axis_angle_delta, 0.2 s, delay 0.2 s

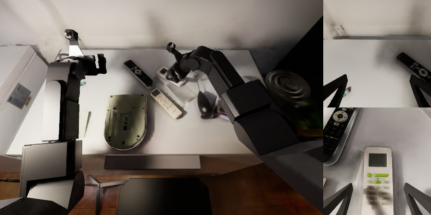R 693 -36 42, 37 47 -80, 80 -60 2, 82. L 656 288 145, 86 0 -50, 0 -100 -1, 99. Base. Camera 219 22 530, 51 -1 -86, -1 -100 0

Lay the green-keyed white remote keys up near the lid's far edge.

right position: 0.5 0.9 -2.2; rotation: 0.33 0.93 0.15 0.4; gripper: 8.2
left position: 0.0 0.0 0.0; rotation: 0.84 0.49 -0.23 0.1; gripper: 9.9
base: 0.0 0.0 0.0
